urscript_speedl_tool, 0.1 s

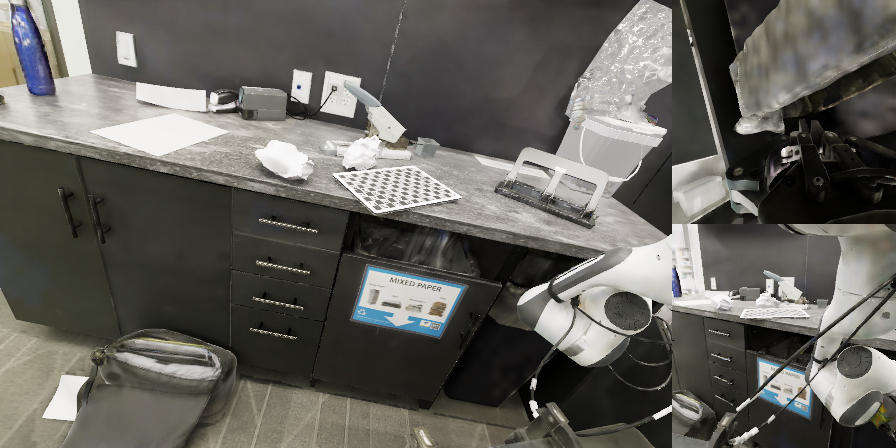R 776 514 660, 51 49 71, -63 -34 70, 11. Camera 358, 9 52 85, 98 -18 0

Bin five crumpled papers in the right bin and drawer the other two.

speedl(in_tool([-0.033, -0.217, -0.147, 0.33, 0.43, -0.20]), a=5)
rq_move(255)
